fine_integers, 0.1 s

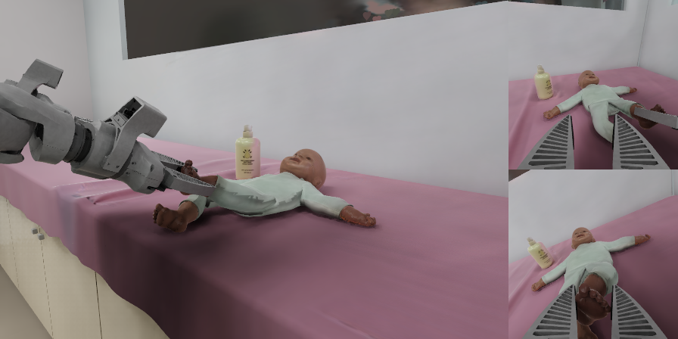R 453 -45 111, 92 6 -39, -10 -92 -38, 56. L 406 137 184, 87 -35 -34, -38 -93 -1, 64. Camera 17 -610 275, 71 68 -20, 69 -72 0
45258,-4454,11062,-23815,4239,-15526,5580,40624,13699,18403,23644,-4692,16585,6431

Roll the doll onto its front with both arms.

46504,-4310,13314,-24287,4273,-14837,1482,40626,13690,18408,23625,-4678,16582,6584
